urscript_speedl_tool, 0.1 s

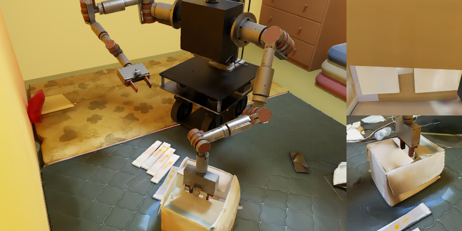R -155 722 1314, 53 32 -78, -83 0 -56, 72. L 117 1028 874, 0 100 1, -88 0 47, 72. Camera 1210, 0 56 83, 100 0 0

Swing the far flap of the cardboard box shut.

speedl(in_tool([0.000, 0.000, 0.000, 0.00, 0.00, 0.00]), a=5) # right
rq_move(0) # right
speedl(in_tool([-0.037, 0.007, -0.026, 0.00, 0.00, 0.00]), a=5) # left
rq_move(0) # left
